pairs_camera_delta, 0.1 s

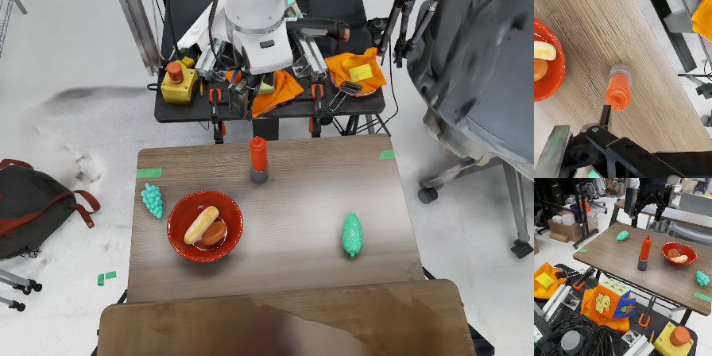R -19 -149 782, 0 45 89, 45 -80 40, 88. Camera 862, 0 -45 -89

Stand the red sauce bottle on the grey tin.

position x=+1 y=-3 z=-3 rotation rx=+0.4 ry=+0.1 rz=-0.3 grip=+1
